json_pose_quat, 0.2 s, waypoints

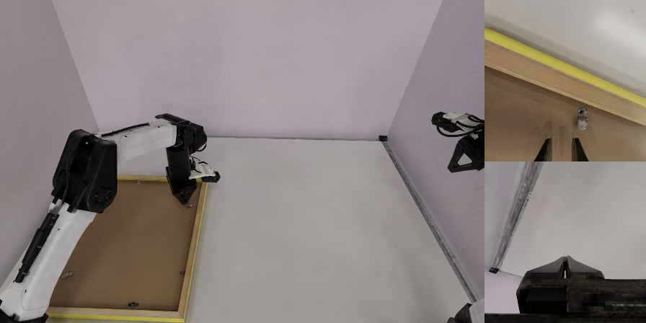R 327 -470 257, 28 17 -95, -50 87 1, 0. L 419 174 34, -4 2 -100, -91 -40 3, 18. Camera -168 3 688, 76 0 -65, 1 -100 1
{"right": {"position": [0.327, -0.470, 0.257], "rotation": [0.157, -0.254, 0.953, 0.047], "gripper": 0.000}, "left": {"position": [0.419, 0.174, 0.034], "rotation": [0.002, 0.838, -0.546, -0.022], "gripper": 0.018}}

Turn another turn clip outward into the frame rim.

{"left": {"position": [0.415, 0.162, 0.051], "rotation": [-0.004, 0.850, -0.527, -0.006]}}
